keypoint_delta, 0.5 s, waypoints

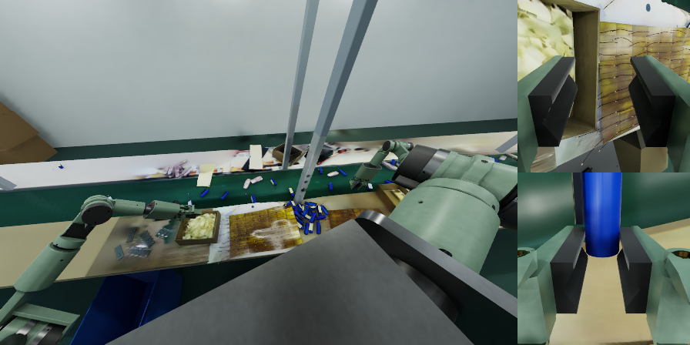R 640 755 609, -2 100 2, 99 2 -13, 18. L -304 632 346, 59 75 31, 76 -64 9, 32. Base. Head -24 45. Camera 811, 0 71 70, 100 0 0

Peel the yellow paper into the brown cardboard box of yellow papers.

R461459398473490519436497528 L499500502503499498496504497 B500500499 E501500
